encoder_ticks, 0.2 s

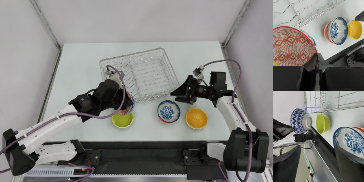R joints -4 70 43 -24 -62 29, 248 -166 188, 36 86 -35, 10 -41 -90, 69. L joints -51 65 56 -30 -6 -41, 205 49 212, 58 -54 -62, -28 -84 47, 3. Camera -176 -5 945, 51 3 -86, 1 -100 -3
1997,2841,2537,1777,1339,2372,69,1471,2783,2684,1704,1984,1582,3

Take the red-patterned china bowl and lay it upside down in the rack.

2079,2833,2426,2226,1328,2785,70,1535,2729,2628,1886,2126,1542,0
